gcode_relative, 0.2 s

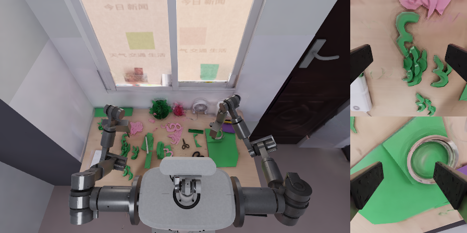R 498 -221 80, -1 0 -100, 87 -50 -1, 64. L 479 427 95, 1 2 -100, -2 -100 -2, 94. Camera -137 15 1276, 55 3 -84, 2 -100 -3

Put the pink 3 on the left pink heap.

T1 G91 G1 X-0.8 Y-0.3 Z-0.9 A0.1 B-0.1 C-0.1 S63.6
